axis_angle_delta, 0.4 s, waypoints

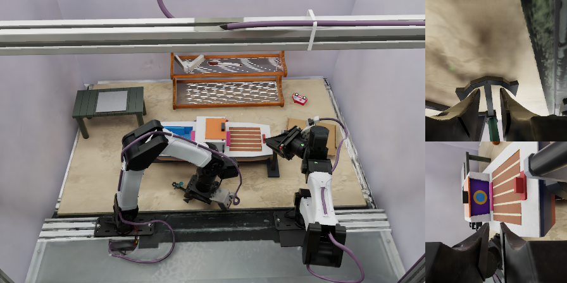R 213 -199 192, 80 55 -25, -2 -40 -92, 16. L 123 85 19, 10 22 -97, -91 41 0, 25. Camera -638 29 1172, 66 -2 -75, -4 -100 0

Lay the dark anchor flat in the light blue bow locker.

right position: 0.0 0.0 0.0; gripper: 1.6
left position: 0.0 0.0 -0.1; rotation: 0.06 -0.61 -0.79 0.9; gripper: 0.0
